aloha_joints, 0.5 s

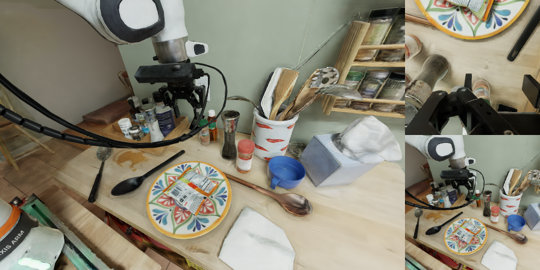R joints -7 -6 -18 -133 -2 132 -36, 464 -215 206, 4 -3 -100, -18 98 -4, 65. Camera 106 -493 449, 68 43 -59, 48 -87 -8
[-0.123, -0.104, -0.307, -2.323, -0.029, 2.298, -0.621, 0.73]

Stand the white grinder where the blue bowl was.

[-0.014, -0.225, -0.103, -2.331, -0.031, 2.139, -0.071, 0.95]
